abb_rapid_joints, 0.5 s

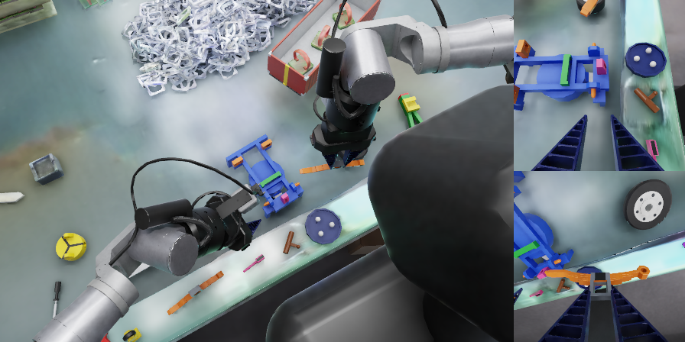R joints -69 -60 67 -109 -89 81 -7, 285 -150 133, -13 8 -99, -33 -94 -3, 26. L joints -40 63 -66 -111 86 31 135, 286 53 68, 6 -70 -71, -100 -8 -1, 32. Camera 92 151 918, 31 -17 -94, -48 -88 0
T_ROB_R: MoveAbsJ [-69.1,-59.6,66.6,-109.0,-88.9,81.1,-6.9], vmax, fine, tool0;
T_ROB_R: g_MoveTo 25.8;
T_ROB_L: MoveAbsJ [-40.4,63.3,-65.6,-110.6,85.6,30.8,134.8], vmax, fine, tool0;
T_ROB_L: g_MoveTo 32.4;

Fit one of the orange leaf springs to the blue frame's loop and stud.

T_ROB_R: MoveAbsJ [-66.9,-58.9,64.0,-104.7,-90.4,75.7,7.7], vmax, fine, tool0;
T_ROB_R: g_MoveTo 0.0;
T_ROB_L: MoveAbsJ [-40.4,63.3,-65.6,-110.6,85.6,30.7,134.8], vmax, fine, tool0;
T_ROB_L: g_MoveTo 32.0;
